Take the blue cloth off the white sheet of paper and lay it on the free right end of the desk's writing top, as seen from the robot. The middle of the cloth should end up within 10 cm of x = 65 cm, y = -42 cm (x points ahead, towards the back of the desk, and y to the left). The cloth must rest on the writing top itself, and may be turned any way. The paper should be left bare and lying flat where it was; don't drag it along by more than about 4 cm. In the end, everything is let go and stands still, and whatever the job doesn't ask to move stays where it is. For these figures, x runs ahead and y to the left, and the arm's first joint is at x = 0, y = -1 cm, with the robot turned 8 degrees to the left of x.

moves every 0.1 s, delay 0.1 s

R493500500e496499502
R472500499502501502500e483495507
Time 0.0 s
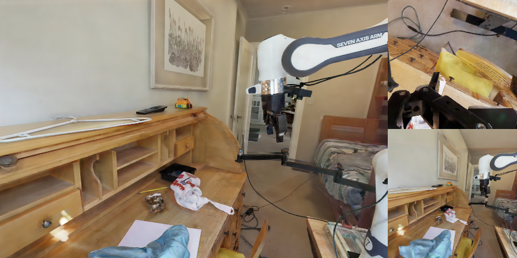C512 R577550418520598506498506400084e667477355

R441502495505502504500e464491514
R403505486506503506500e441487521
R370512472506504508500e416487526
R395512476503503505500e427490522
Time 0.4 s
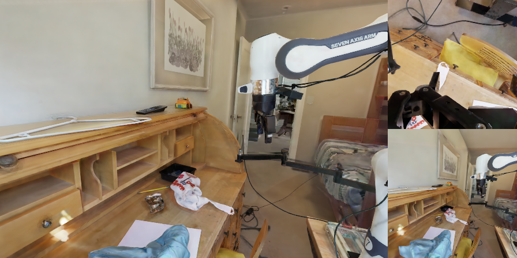C512 R562551416515598511497512401084e661475358

R381521463501504506500e414496521
R367531447499505509500e404504519
R395523456498504508500e425506514
R386534437496504508500e416514511
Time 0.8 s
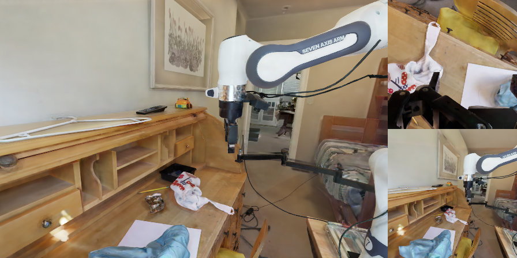C512 R528557404507599515494515401084e640474363

R382543421493505510500e411522507
R408532437494505508500e431519505
R410540425492505507500e428526501
R418541422491506507500e432529498
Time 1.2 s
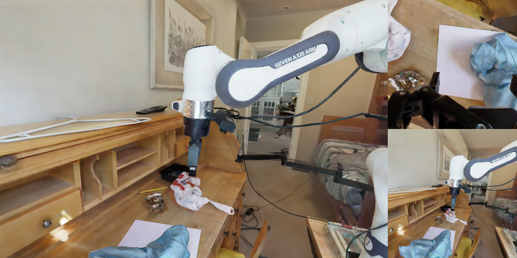C512 R499569383498599511491511401084e618478364

R425539422490506507500e438530496
R442531438491505505500e451526496
R463518463494504502500e467519498
R478506485496503501500
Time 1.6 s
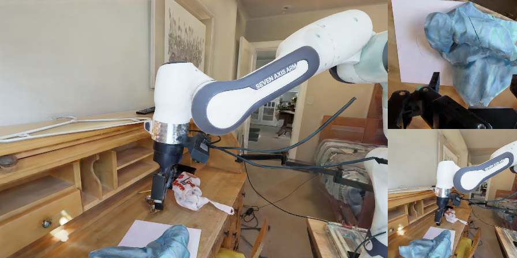C512 R481581361493600504487503401084e604484363

R487498497497503501500
R492495499497502501500
R495496499498502501500
R496498498
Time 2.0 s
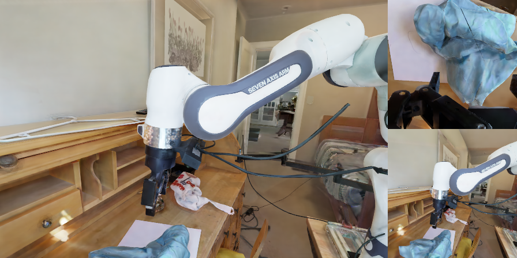C512 R478582359492600503486502401084e600486363

R497499498
R498500499
hold
hold
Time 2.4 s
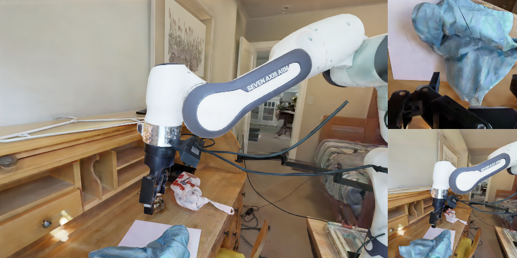C512 R477581359491600502485501401084e600486363

hold
hold
hold
hold
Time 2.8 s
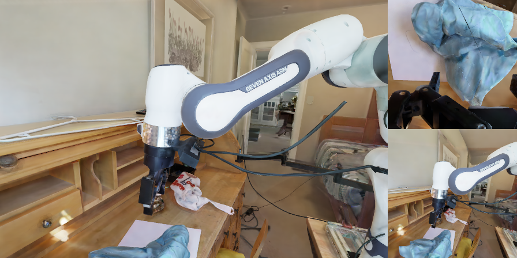C512 R477581359491600502484500401084e600487363

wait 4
R499513500500502499462
R498527499499504498462
R496541499499506497464
R494549499499507498474
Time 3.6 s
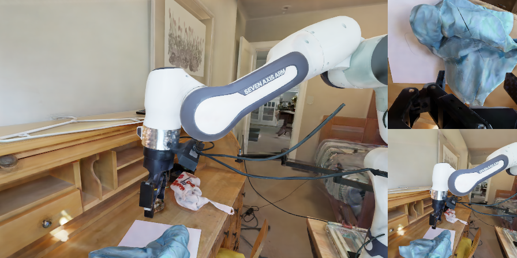C512 R477584359493600501482500402067e598488363

R492544499500506499484
R492543500500504500494
R492539501501503500500
R493533502
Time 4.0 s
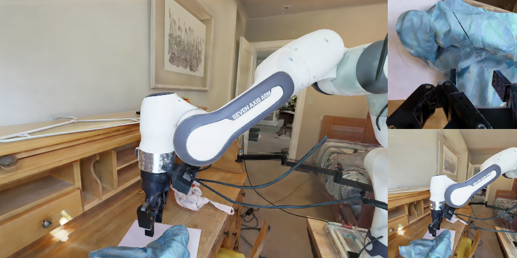C512 R476598358496600500476499403046e592492364

R493529502
R494524503
R494520503503500502500
R495517504503500502500
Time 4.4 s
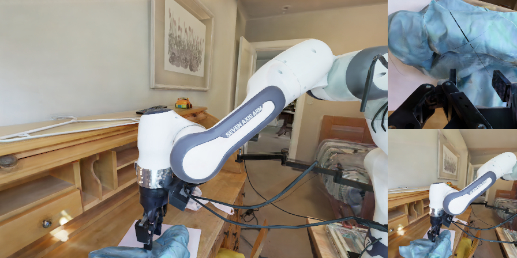C512 R475607358497600499475498403046e589495364

R496512504503500502500
R496510504503499502500
R497510504503499502500
R497510504503499502500
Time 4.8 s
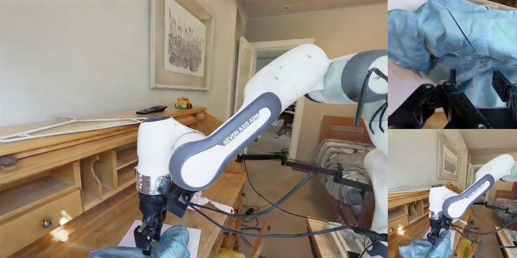C512 R475611357497600498474498404046e587497365

R498511505503499502500
R498511505504499501500
R499508505504499501500
R498505504504499502500
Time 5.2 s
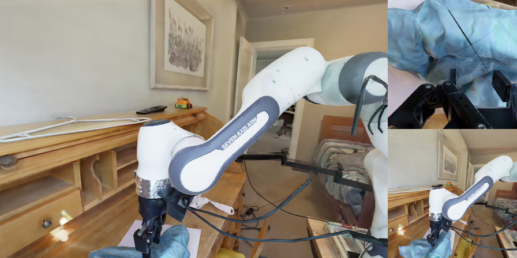C512 R475614358497600498474497404046e586498365

R498503504504499502500
R498502504504499502500
R498502504504499502500
R499502504504499502500
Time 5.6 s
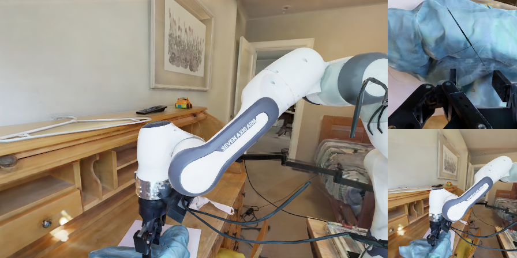C512 R475614358496600498474497404046e586498365

R500502503503499501500
R501502502
R502501502
R502501502
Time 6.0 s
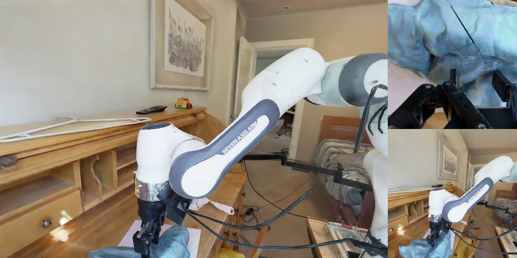C512 R474614358495600501474500403046e586498364

R502500501
R502500501
R502499500
R502499500
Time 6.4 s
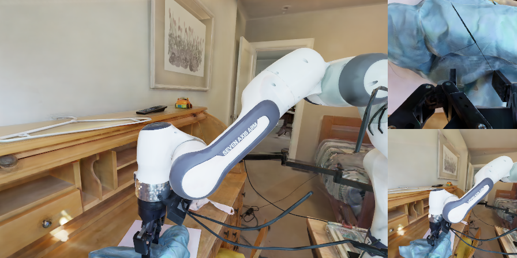C512 R474615359495600501474500403046e586498364

R502499500
R502499500
R501499500
R501498500
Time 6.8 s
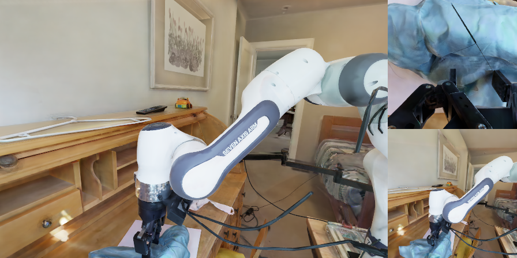C512 R474615359495600501474500403046e586498364

R501498500
R501501500500500500460
R501503500500500500460
R501503500500500500460
R502503500500500500466
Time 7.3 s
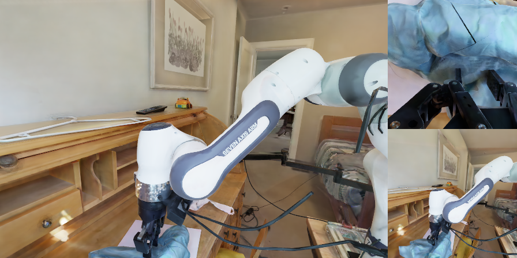C512 R474615359495600501474500403029e586498364

R502503500500500500476
R502504500500500499485
R502495499500500499491
R502486499500500499491
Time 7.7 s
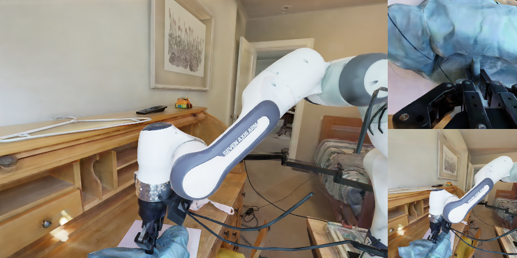C512 R474615359495600501474500403009e586498364

R502472499500500499491
R502460499
R503446499
R502437498
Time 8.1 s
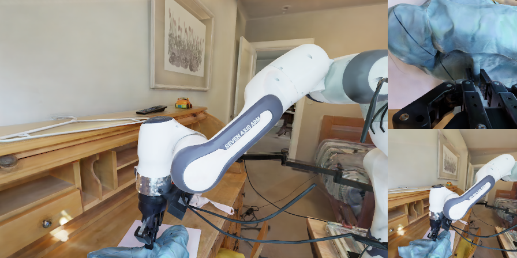C512 R474609359494600502474500403009e588496364

R502429498
R501425498
R503426502
R504430505
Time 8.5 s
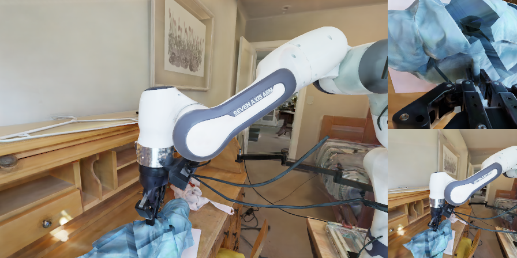C512 R475591360494600504474502404009e594491363

R506439509497499499491
R507447512496498498491
R505465508496498498491
R502479502496497498491
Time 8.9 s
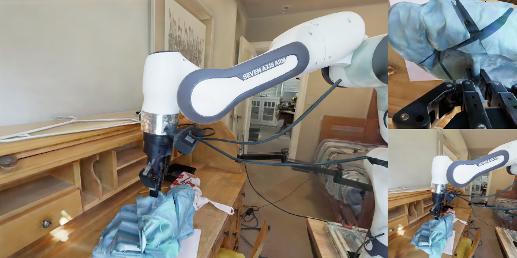C512 R477573364494600505473503404009e600487363

R500490497496497498491
R498495494496497498491
R498496493496498498491
R498496493496498498491
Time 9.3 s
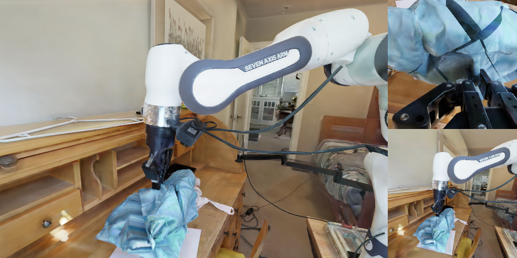C512 R478571366494600505473503404009e601486364

R497495495496498499491
R495496496497498499491
R495498499
R496501500
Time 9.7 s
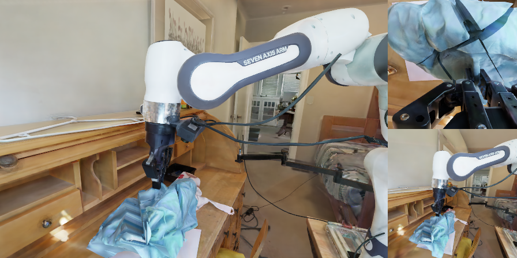C512 R478569364495600502475501403009e601486364

R497502500
R499502500
hold
hold
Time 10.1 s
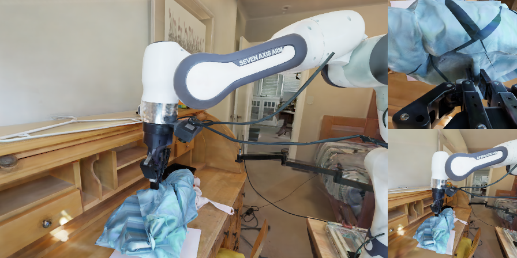C512 R477570364496600501475500403009e600487364

hold
hold
hold
hold
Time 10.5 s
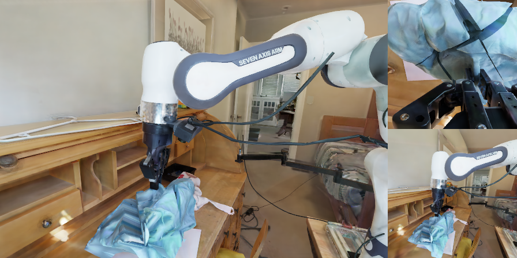C512 R477570364496600501475500403009e599487364

R502499501
R502499501
R502499501
hold
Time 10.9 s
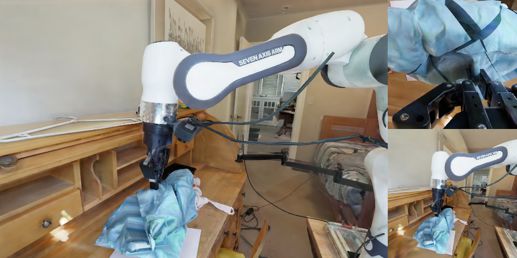C512 R477570364496600501475500403009e599487364

hold
hold
hold
hold
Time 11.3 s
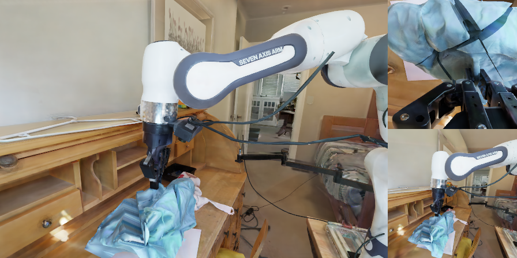C512 R477569364495600501475500403009e600487364

hold
hold
R501502500
R501502500
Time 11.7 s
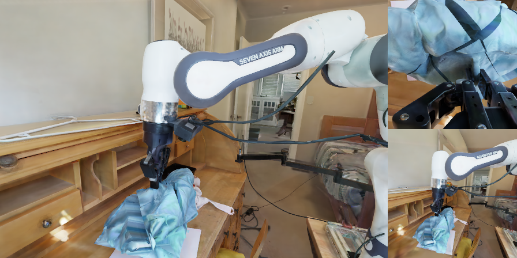C512 R477569364495600501475500403009e600487364

R501502500
hold
hold
hold
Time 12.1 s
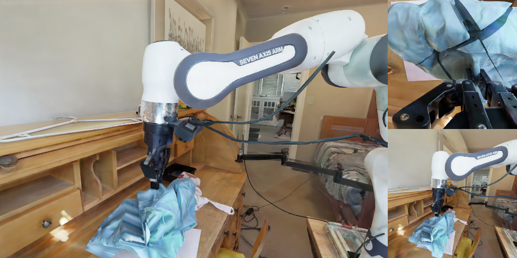C512 R477570364496600501475500403009e600487364

hold
hold
hold
hold
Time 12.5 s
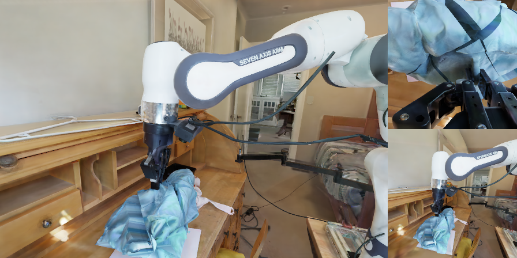C512 R477570364496600501475500403009e600487364

hold
hold
hold
hold
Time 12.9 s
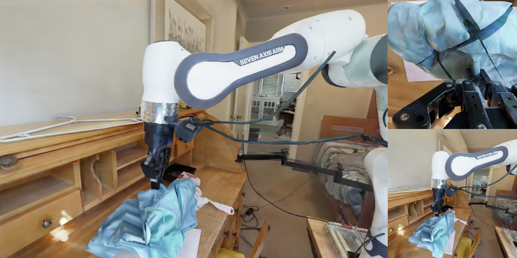C512 R477570364496600501475500403009e600487364

hold
hold
hold
hold
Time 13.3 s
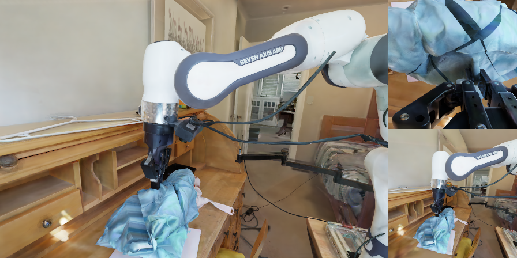C512 R477570364496600501475500403009e600487364

hold
hold
hold
hold
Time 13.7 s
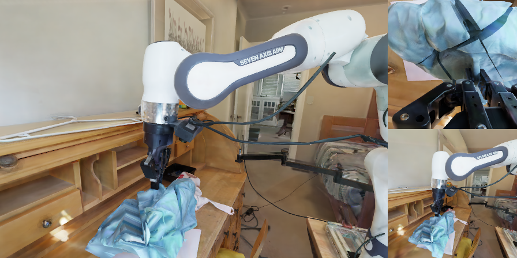C512 R477570364495600501475500403009e600487364

hold
hold
hold
hold
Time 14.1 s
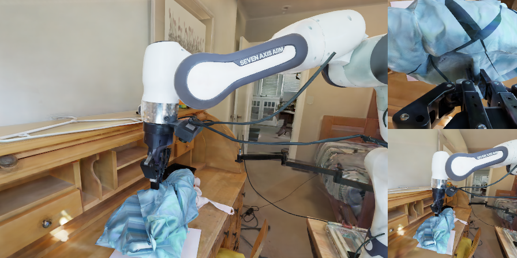C512 R477570364495600501475500403009e600487364

hold
hold
hold
hold
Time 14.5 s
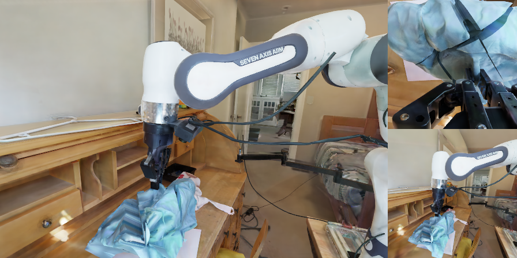C512 R477570364495600501475500403009e600487364

hold
hold
hold
hold
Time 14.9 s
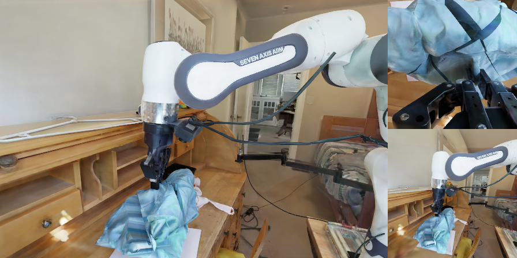C512 R477570364495600501475500403009e600487364

hold
hold
hold
hold
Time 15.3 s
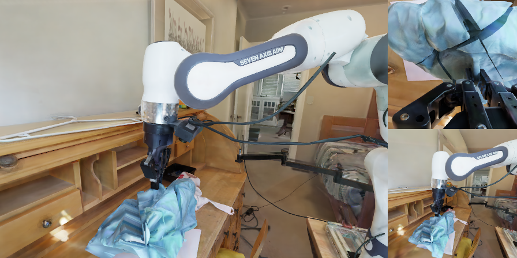C512 R477570364495600501475500403009e600487364

hold
hold
hold
hold
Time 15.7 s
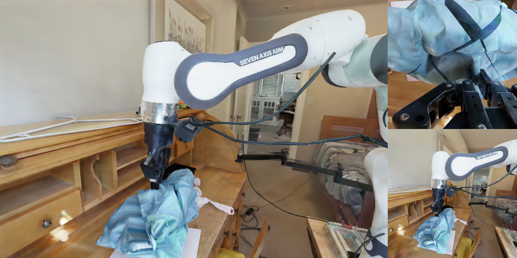C512 R477570364495600501475500403009e600487364

hold
hold
hold
hold
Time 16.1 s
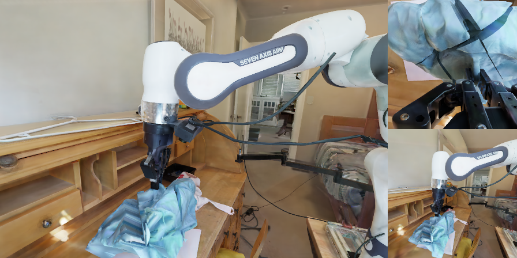C512 R477570364495600501475500403009e600487364

hold
hold
hold
hold
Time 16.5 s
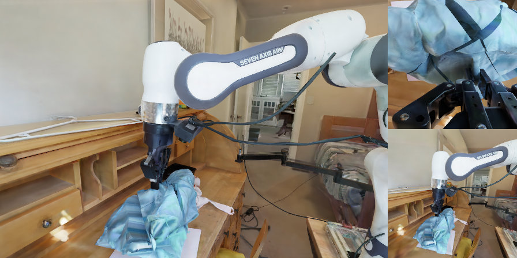C512 R477570364495600501475500403009e600486364

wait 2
R505497513500504501491
R511493526500508501491
R516490538501512501491
R520488544500513501491
R520488541500512501491
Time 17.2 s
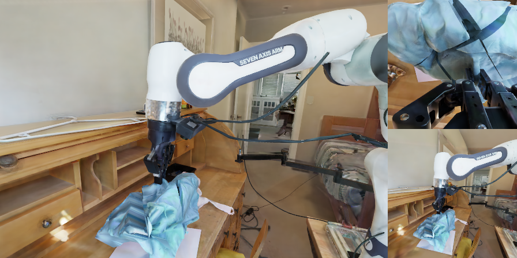C512 R479568371495600503468501405009e602485365

R520489540500512501491
R520490538499513501491
R521490539499513501491
R516493528499510501491
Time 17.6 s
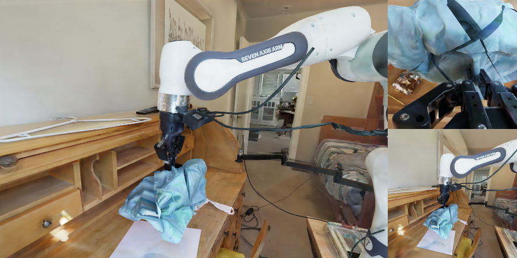C512 R484565385495600505455502411009e606483367

R516493528499510501491
R516492530499511501491
R518491535499512501491
R514492528499509501491
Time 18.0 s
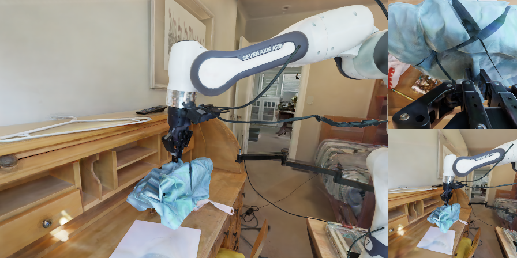C512 R488562395495600506446502416009e610481368

R516492529499510501491
R516491531499511501491
R518490535499512501491
R515492527499509500491
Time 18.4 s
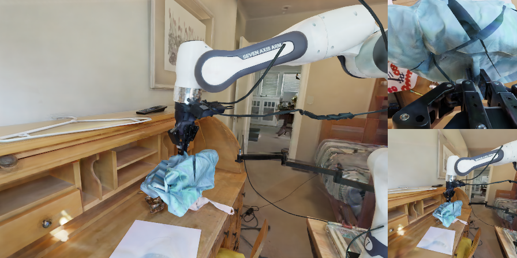C512 R492560406494600507437502423009e612480370

R516492529499510500491
R517491530499511500491
R519490535499512500491
R516492527499509500491
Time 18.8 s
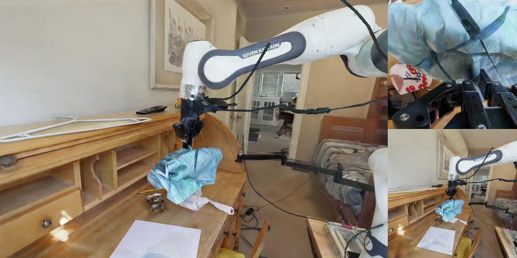C512 R496558416493599509428501430009e614480371

R517491529499510499491
R518491530499511499491
R520490535499512499491
R516491527499509499491
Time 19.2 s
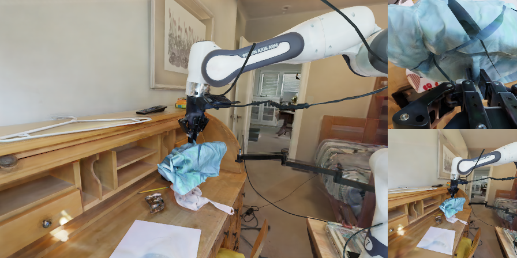C512 R501555427493599510421501438009e616479372

R516490529499509499491
R515489531499511499491
R517488536499512499491
R513490529499509499491
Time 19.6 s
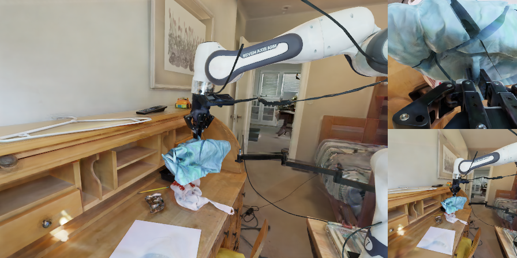C512 R506554437493599511415500447009e617479374

R513490531499510499491
R513490533498511499491
R514490538498512499491
R509492530498509499491
